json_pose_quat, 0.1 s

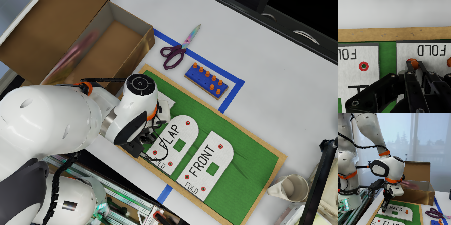R 252 -64 44, -24 7 -97, 20 98 2, 12. Camera 142 -297 1051, 22 17 -96, 45 -89 -5
{"arm": {"position": [0.252, -0.064, 0.044], "rotation": [0.125, -0.097, -0.987, -0.022], "gripper": 0.012}}

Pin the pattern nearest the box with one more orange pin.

{"arm": {"position": [0.253, -0.069, 0.037], "rotation": [0.129, -0.095, -0.987, -0.014], "gripper": 0.000}}
